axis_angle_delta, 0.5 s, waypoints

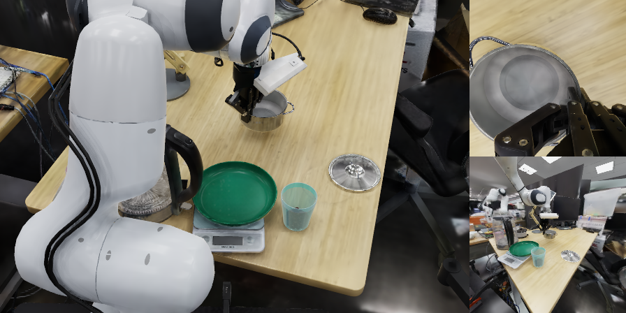R 604 -151 84, 2 3 -100, -77 64 1, 7. Camera -407 -173 918, 72 4 -69, 5 -100 0

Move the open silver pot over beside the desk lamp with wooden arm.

position: 1.4 7.7 -0.6; rotation: -0.77 0.54 -0.32 2.0; gripper: 0.0
